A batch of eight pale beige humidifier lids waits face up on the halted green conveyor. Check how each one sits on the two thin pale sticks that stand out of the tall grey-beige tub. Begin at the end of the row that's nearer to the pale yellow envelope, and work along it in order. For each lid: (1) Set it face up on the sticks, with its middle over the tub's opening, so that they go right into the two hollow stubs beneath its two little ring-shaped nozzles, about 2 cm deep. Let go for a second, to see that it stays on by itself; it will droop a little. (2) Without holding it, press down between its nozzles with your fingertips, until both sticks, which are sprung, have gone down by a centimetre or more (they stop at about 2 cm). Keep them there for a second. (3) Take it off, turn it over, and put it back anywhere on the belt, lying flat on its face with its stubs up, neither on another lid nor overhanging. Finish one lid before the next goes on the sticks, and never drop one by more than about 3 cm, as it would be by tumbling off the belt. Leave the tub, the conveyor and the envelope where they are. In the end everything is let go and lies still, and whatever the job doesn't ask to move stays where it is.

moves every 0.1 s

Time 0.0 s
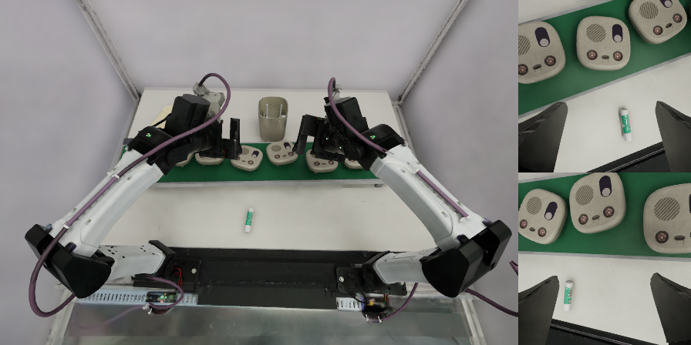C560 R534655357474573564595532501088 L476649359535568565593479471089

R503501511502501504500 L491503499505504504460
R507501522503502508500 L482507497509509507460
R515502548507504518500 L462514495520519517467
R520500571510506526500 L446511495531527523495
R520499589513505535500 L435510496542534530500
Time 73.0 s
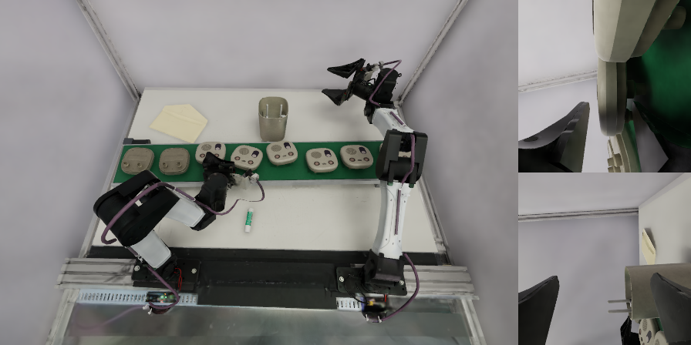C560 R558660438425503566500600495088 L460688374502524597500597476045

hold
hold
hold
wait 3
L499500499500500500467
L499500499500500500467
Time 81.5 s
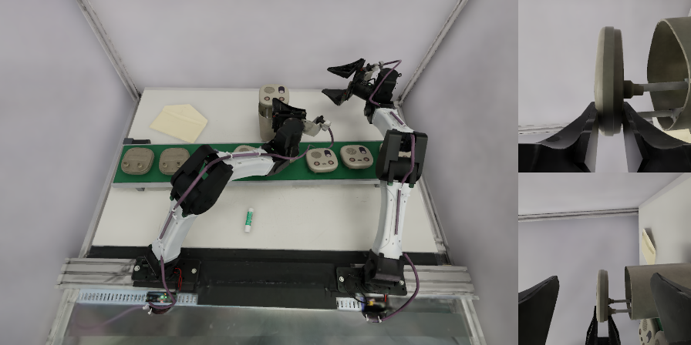C560 R558660438425503566500600495088 L515658409504505600497600496026

L500498500499500500540
L502497495499500500535
L503495491
L503493491
L502492492501500497500
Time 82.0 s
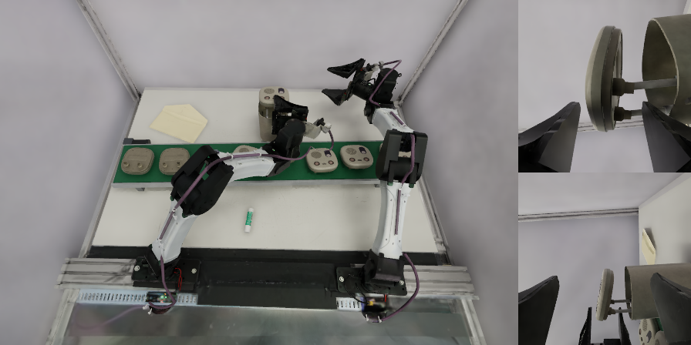C560 R558660438425503566500600495088 L516660408504507600494600493063

L499492495502499497500
L497492497502499497500
L496492497502499497500
L497492497502499497500
L500491487502499497500
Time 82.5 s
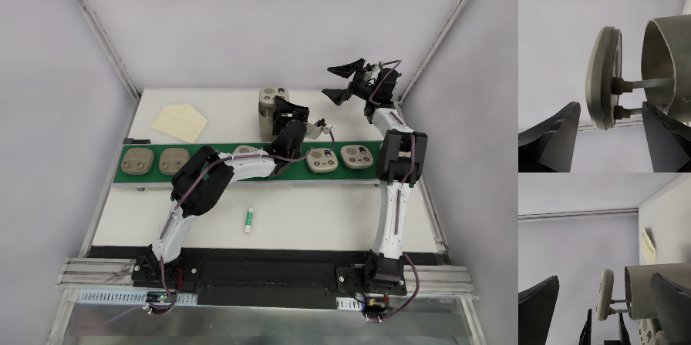C560 R558660438425503566500600495088 L516660407503507600494600493063

L504491476502500497500
L508485467497505498500
L511479464493509498500
L507470476484518500500
L503466490476525502500
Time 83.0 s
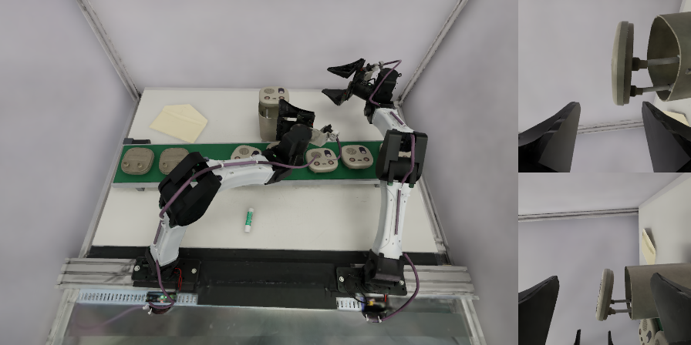C560 R558660438425503566500600495088 L519651396513512598496599489063

L498483510472528507460
L495501526470528509460
L495523534472525512460
L497540533473524514476
L503548526476522513479
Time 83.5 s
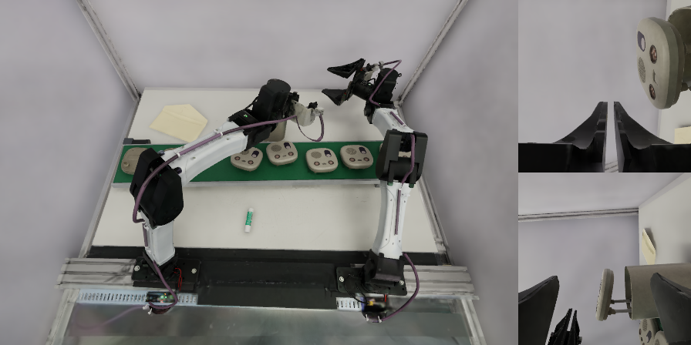C560 R558660438425503566500600495088 L513642407535536587486593467004

L508553523479521512492
L511559513483516511500
L511559507487512509500
L508559498488508508500
L504562493487506508500
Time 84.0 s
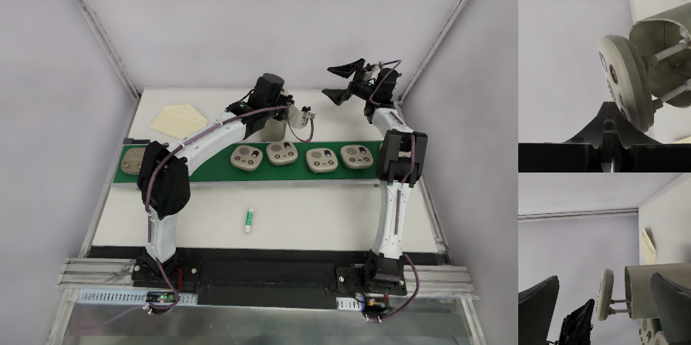C560 R558660438425503566500600495088 L513654410542551575475586456000

L498572489485505510500
L494580487482504512500
L492589483480504513500
L490595480477504515500
L490591481477503515500
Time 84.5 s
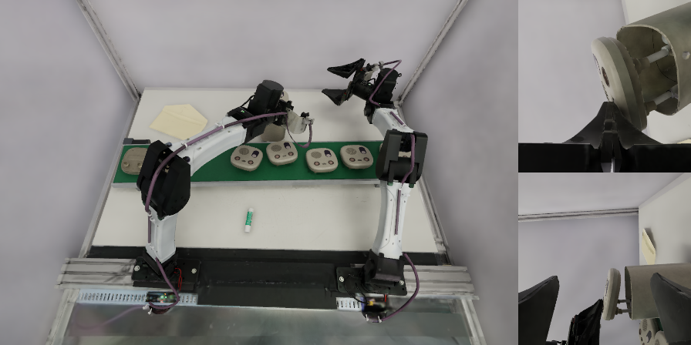C560 R558660438425503566500600495088 L514659410542551575474586456000

L490587481477503515500
L490584481477503514500
L490583481477503514500
L490583481477503514500
L490583481478503514500
L490583482478503514500
L490583482477503514500
L490582482477503514500
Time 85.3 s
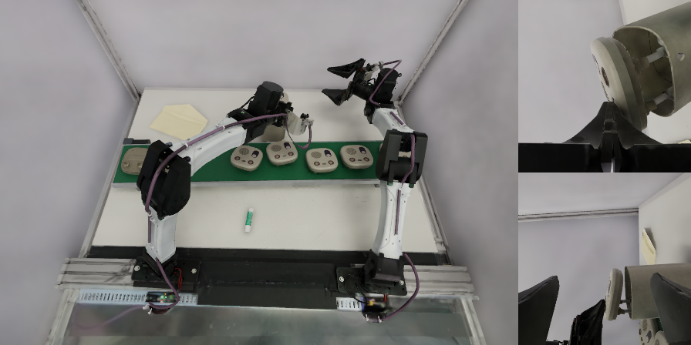C560 R558660438425503566500600495088 L513660410542551575474586456000

L490581482477503514500
L490581481477503514500
L490581481477503514500
L490581482478503514500
L490581482477503515500
L490582481477503514500
L490581482478503514500
L492570483480503513500
L493558485483503511500
L496530490490503506500
L499501494497503502500
L502474498503503497500
L504450502508503494500
L504436499508503494500
L503424497508502494500
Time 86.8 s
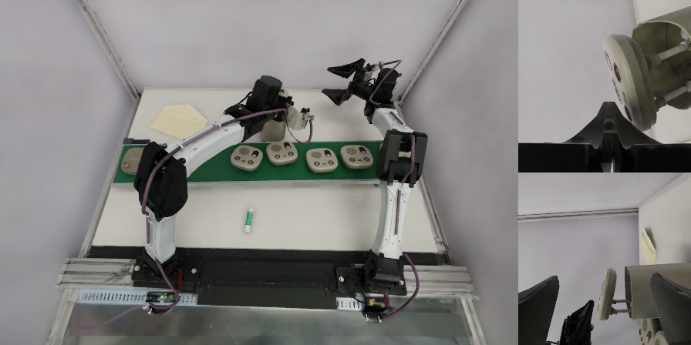C560 R558660438425503566500600495088 L514650410544546577477589460000

L502439473511498490500
L500461450513494486500
L500506449513490487540
L505533463514487487540
L504544492513485489540
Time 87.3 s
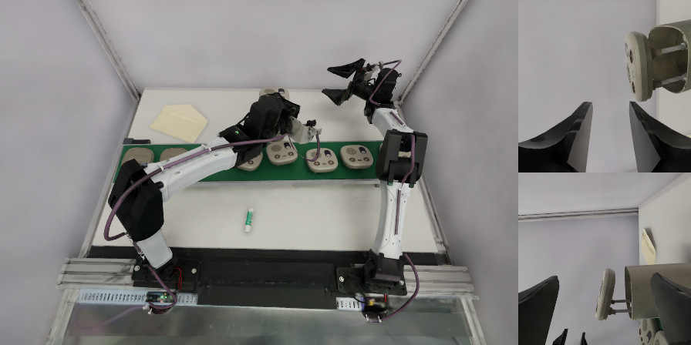C560 R558660438425503566500600495088 L515644392545531584488595472040

L498549508511484491513
L498531519509488493509
L500518521507492494500
L501509522505496495500
L502508521503498497500
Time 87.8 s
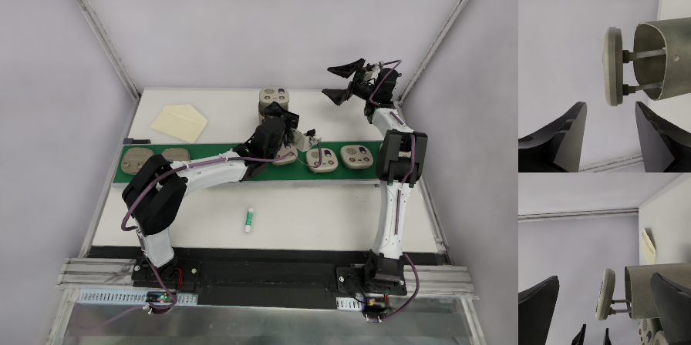C560 R558660438425503566500600495088 L514653395537521590496598479050

L501509518502498498500
L503509515
L505506511
L506503509
L505503509
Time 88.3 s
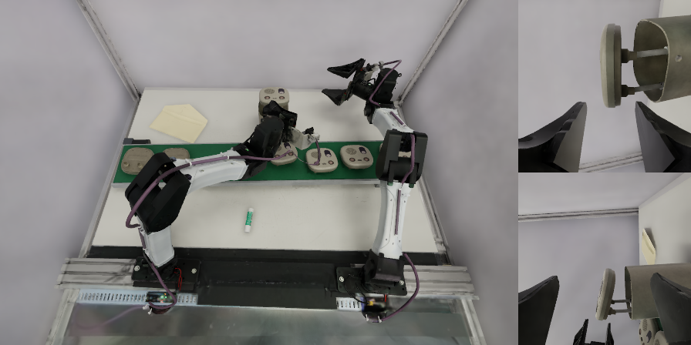C560 R558660438425503566500600495088 L514655397536521591497598479050

L505504509
L505505514
L504506518
L503504521
L503503522500502500500
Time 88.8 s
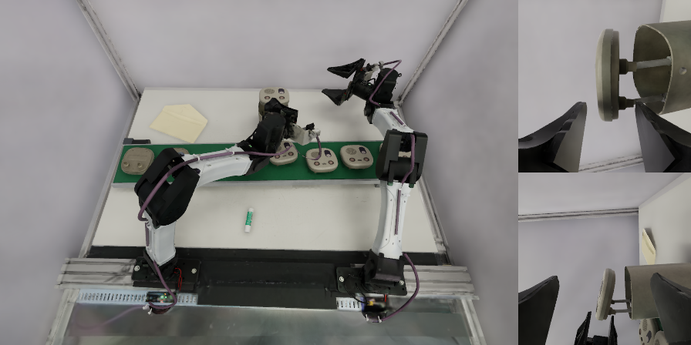C560 R558660438425503566500600495088 L514657403534520592498598479050

L504502521
L505503520500503501500
L505503513500503501500
L505504506500503502500
L504503500499503502462
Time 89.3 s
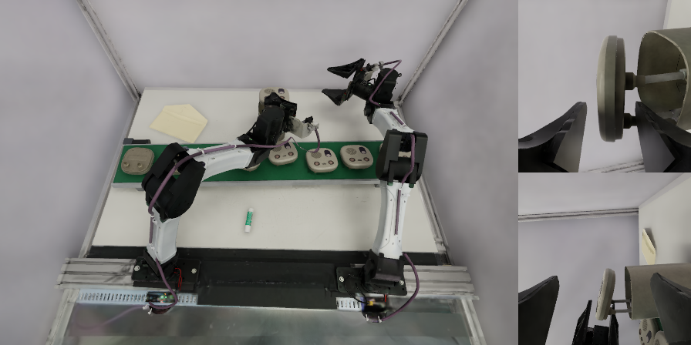C560 R558660438425503566500600495088 L515658409535519592499598480046

L504501499500503501462
L503501499500502501471
L503499499500502501489
L503500499500502501489
L503500499500502501489
L503499499
L502499499
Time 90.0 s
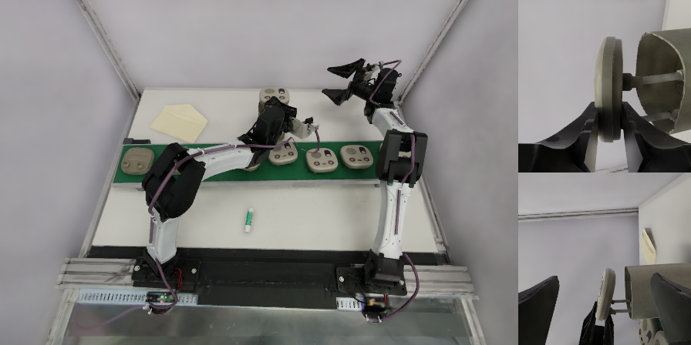C560 R558660438425503566500600495088 L515658409536520591498598479024

L502492499502501498490
L502484499504501496490
L501471498507501493490
L500459498510501490490
L500453497512501490490
L499447497514501490490
L499448497514501490490
L499448497514500490490
L498451497512500491490
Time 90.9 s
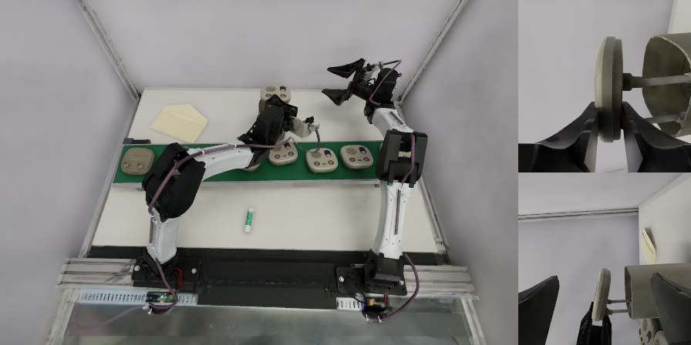C560 R558660438425503566500600495088 L516656410537517591499598482024

L497455496511500491490
L497456496511500492490
L497456496510500492490
L497458496510499492490
L497463496508499492490
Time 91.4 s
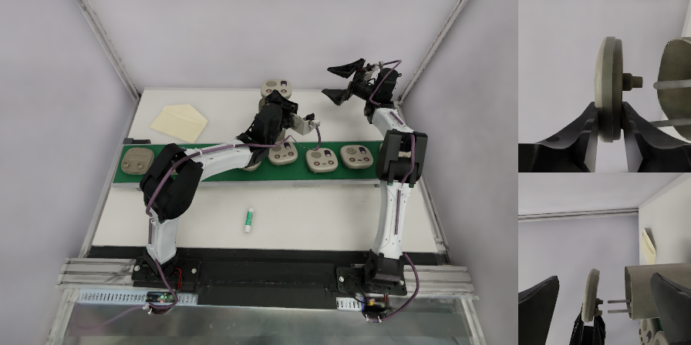C560 R558660438425503566500600495088 L516648409538509592503599489024

L497476497505499494490
L498497500
L500515503497498502490
L501522503495499504490
L501522503495499504490
L501521503495499504490
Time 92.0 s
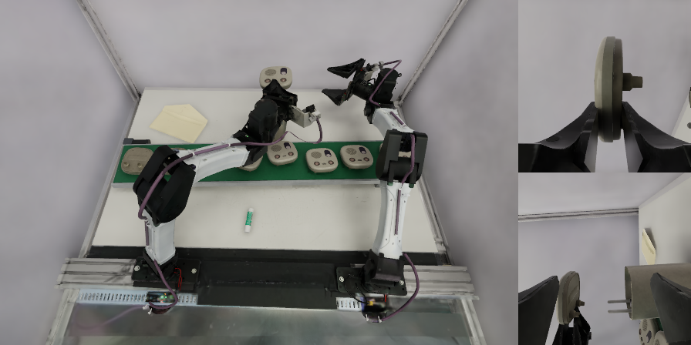C560 R558660438425503566500600495088 L515639408538500592509599496024

L501520503496499504490
L501518503496499503490
L501514502497500502490
L501507501
hold
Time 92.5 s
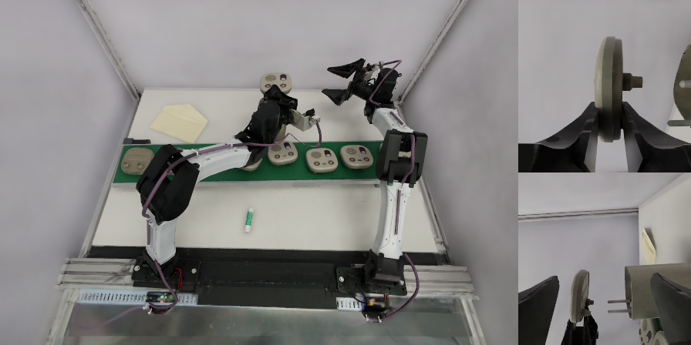C560 R558660438425503566500600495088 L515645409538506592505599491024

L500497499
L500497499
L500496499
L500497500
L500497499
L500497499
L495494495497497493490
L489491491493494486490
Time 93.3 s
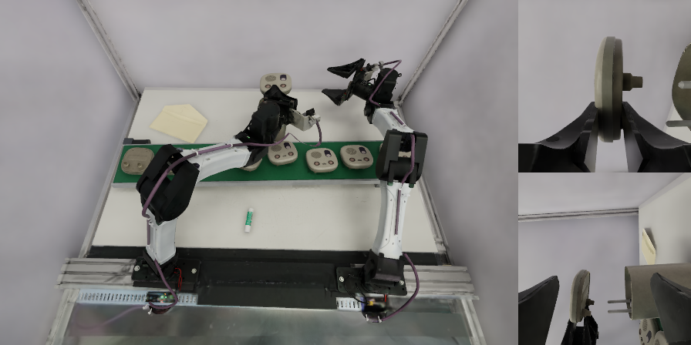C560 R558660438425503566500600495088 L515646409537506593508599490024

L475486482486488471490
L463480473480483459490
L452474464478477447490
L445476460477473440490
L442492459476470436490
